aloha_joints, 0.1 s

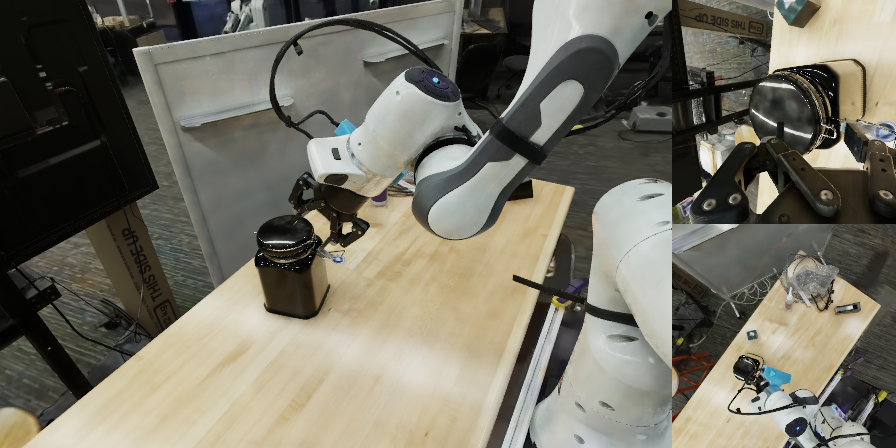R joints 22 -18 -36 -163 -44 184 -69, 484 -7 184, 59 7 -80, -80 -10 -60, 61. Camera 112 421 599, 48 -66 -58, -83 -55 -6
[0.378, -0.319, -0.621, -2.843, -0.768, 3.209, -1.213, 0.71]

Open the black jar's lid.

[0.382, -0.272, -0.604, -2.811, -0.756, 3.223, -1.191, 0.70]
